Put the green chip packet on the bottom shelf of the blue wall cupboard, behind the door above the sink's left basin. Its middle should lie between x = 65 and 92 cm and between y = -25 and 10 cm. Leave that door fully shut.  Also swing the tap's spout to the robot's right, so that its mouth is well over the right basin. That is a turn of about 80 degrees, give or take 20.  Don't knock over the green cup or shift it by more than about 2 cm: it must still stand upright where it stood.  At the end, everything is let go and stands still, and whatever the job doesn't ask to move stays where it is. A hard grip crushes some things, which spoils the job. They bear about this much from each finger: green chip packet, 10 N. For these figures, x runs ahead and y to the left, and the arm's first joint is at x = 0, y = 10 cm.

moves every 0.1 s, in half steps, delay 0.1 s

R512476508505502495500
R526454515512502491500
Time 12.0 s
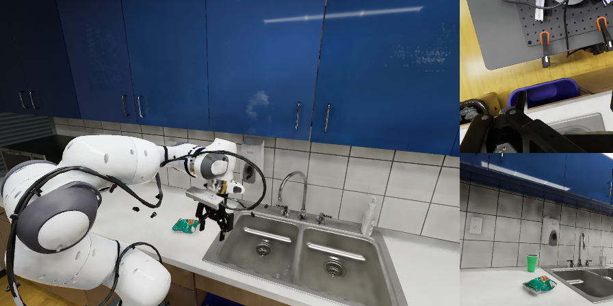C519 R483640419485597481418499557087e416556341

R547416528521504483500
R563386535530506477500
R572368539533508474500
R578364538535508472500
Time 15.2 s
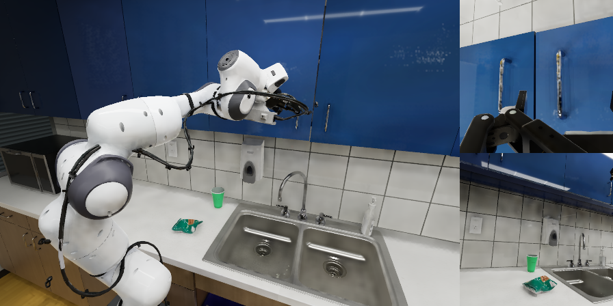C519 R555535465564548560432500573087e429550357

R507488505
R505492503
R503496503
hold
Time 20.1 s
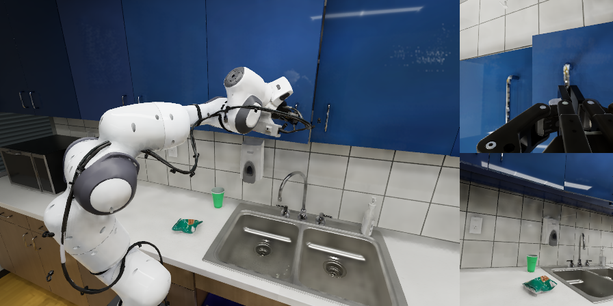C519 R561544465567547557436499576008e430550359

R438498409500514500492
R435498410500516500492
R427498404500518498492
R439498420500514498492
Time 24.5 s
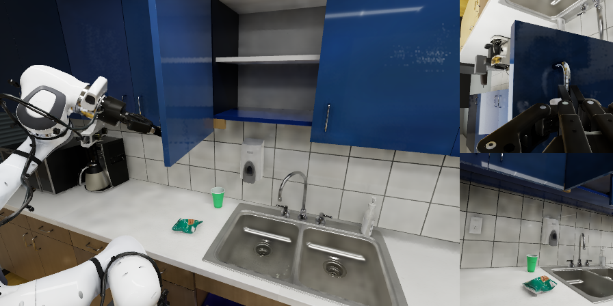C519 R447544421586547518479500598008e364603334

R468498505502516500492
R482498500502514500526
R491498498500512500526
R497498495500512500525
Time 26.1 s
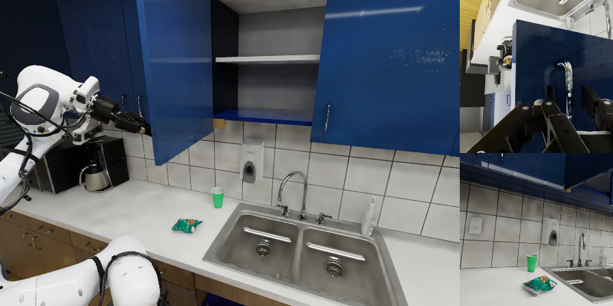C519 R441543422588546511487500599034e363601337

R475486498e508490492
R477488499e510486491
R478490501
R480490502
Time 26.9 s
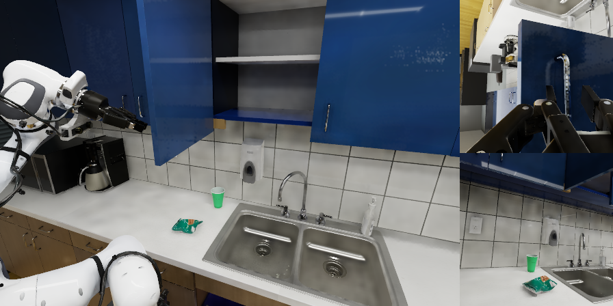C519 R434539420588546511488500599034e363600338

R491496504e513486487
R495500503e513488487
R497502505
R499504504
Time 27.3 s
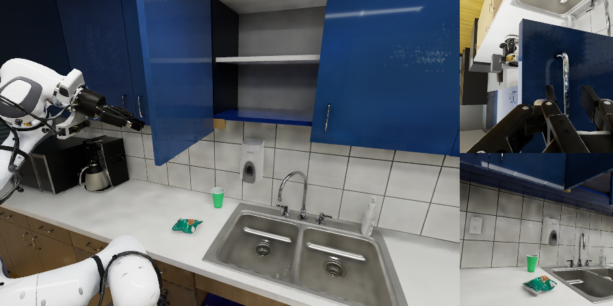C519 R433539420588546510488500599034e364599338

R497504505
R498502502
hold
hold
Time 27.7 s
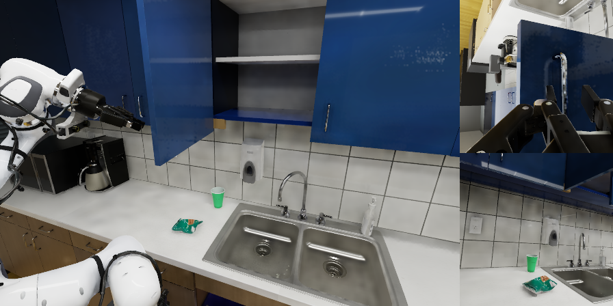C519 R433539421588546512487500599034e365598337

hold
hold
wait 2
R481512515493494497500
R462522531487488495500
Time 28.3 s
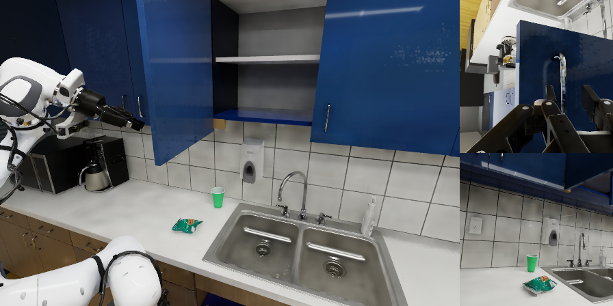C519 R433539421588546512486500599034e366598336

R454540549480482492500
R454554560475478491500
R463564564473474492500
R472570568472472492500
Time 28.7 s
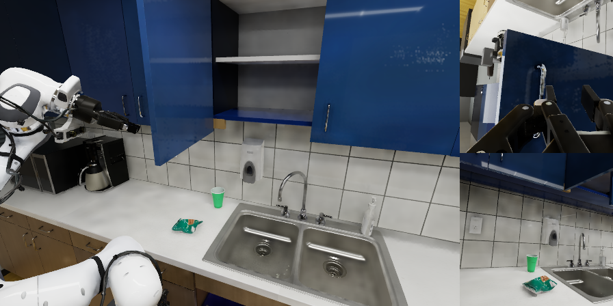C519 R426544428589543513481509598034e366598335

R478572573472470492500
R482572574471470490500e518502471
R482572576471470490540e519500473
R484574575471470490540
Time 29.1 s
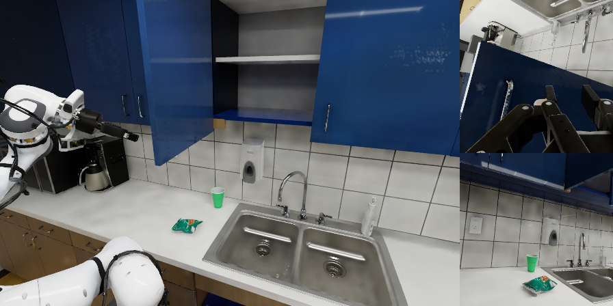C519 R421554437590541517472523593035e367599332

R486574575471470490540
R486574575471470488540
R488574574471472488531
R488576574471472488521
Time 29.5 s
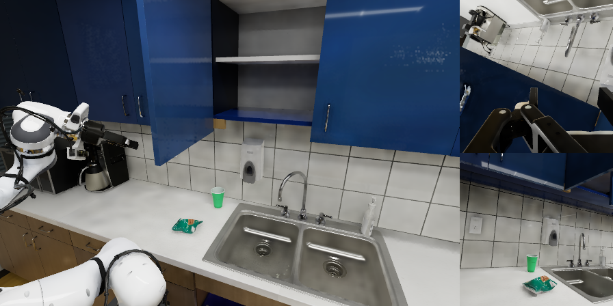C519 R418564447590538522463538585070e369598330

R494556557480478492512
R494556557480480494500
R493560559476478493500
R489570568473476492500
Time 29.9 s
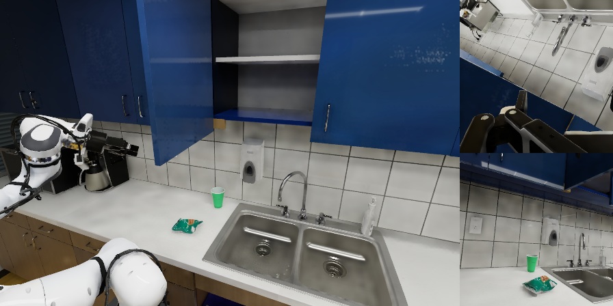C519 R415572456590535526458549577087e370597330

R494556555478480495500
R494558555478480495500
R493562559476478495500
R491570568472476494500
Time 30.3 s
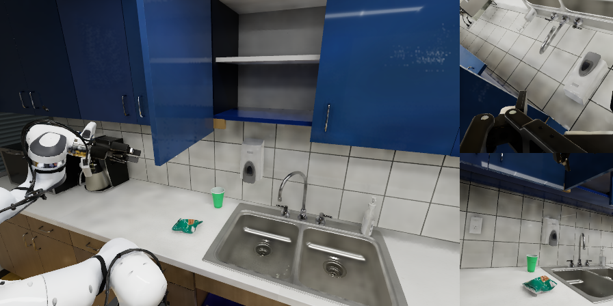C519 R412580464589534530455558568087e370595331

R496558554479482497500
R496560556477482497500
R495560561474480496500
R494568571472478494500
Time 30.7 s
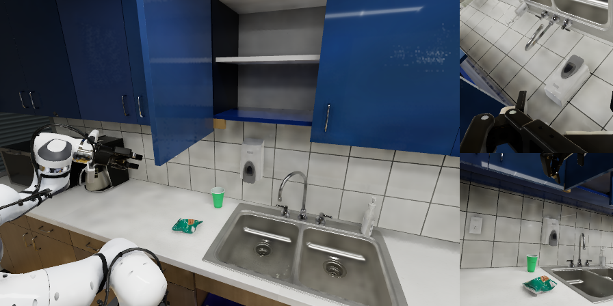C519 R410589471587535534451567557087e371591333

R501554557478484495500
R502556561478484495500
R501558566476482493500
R498564572472480492500
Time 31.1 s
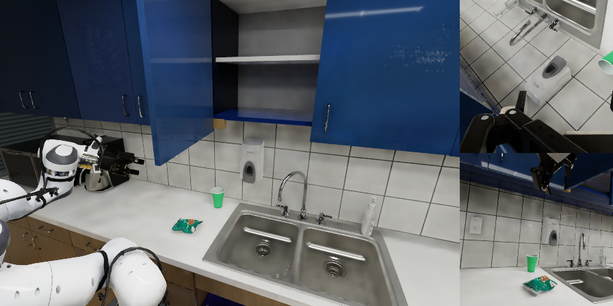C519 R406599480585537537449574543087e371588338

R503550559478484493500
R504550561476484495500
R500554564474482496500
R496562573470480494500
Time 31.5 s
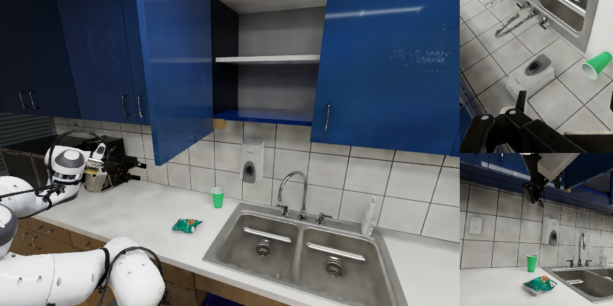C519 R405607487583539539448579532087e370585342

R497546560476484495500
R498548564477484497500
R495552569475482498500
R493562576471478498500
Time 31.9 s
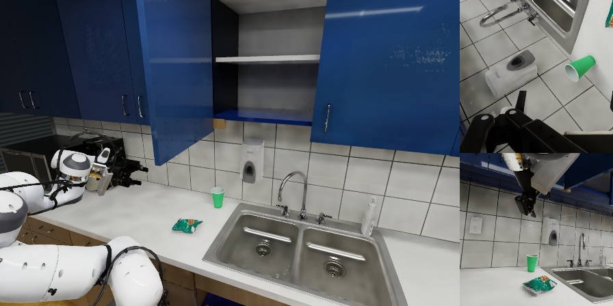C519 R403616494581542541447583518087e370581348

R499546560477484499500
R502550561475484499500
R501554566473480500500
R497562570471478500500
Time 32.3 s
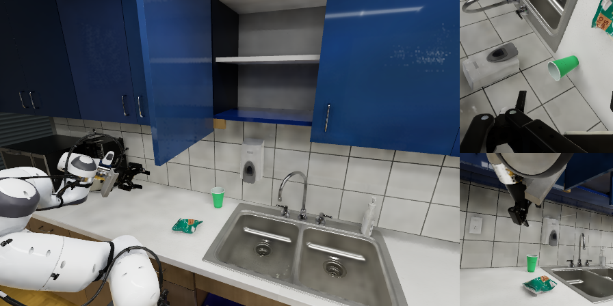C519 R400624501578546543447585504087e370578356

R502572573469476501500
R504576573466474502500
R509568566469476501500
R514572562467474501500
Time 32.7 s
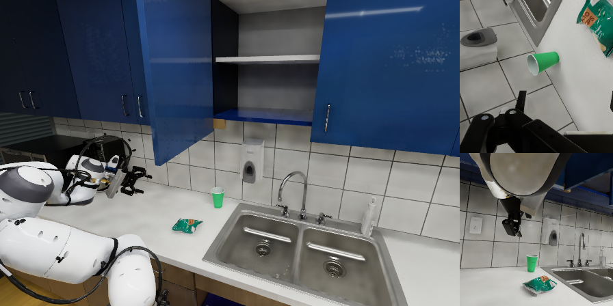C519 R399634510573552544448584486087e371574365

R518576560466470502500
R519566549472474502500
R530570542470472503500
R537576539468468503500
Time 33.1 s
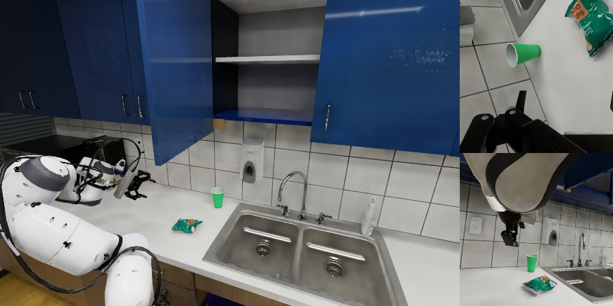C519 R399644517567559545450581468087e374571375

R535566529472474502500
R551572517472472504500
R561576509470468505500
R560568501475472506500
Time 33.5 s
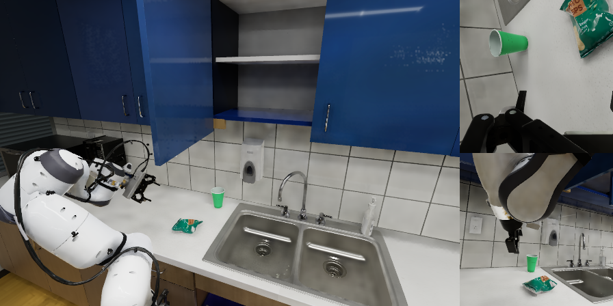C519 R404653522560566545456574450087e380567382

R570570490473472506500
R576570483473470508500
R577570478473470508500
R583576475475470508500
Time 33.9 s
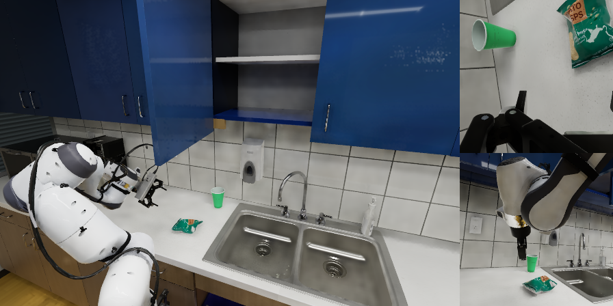C519 R412661521553572545462567436087e387563387

R586576474475470508500
R584576475477472507500
R566564477481478506500
R554560484487482505500
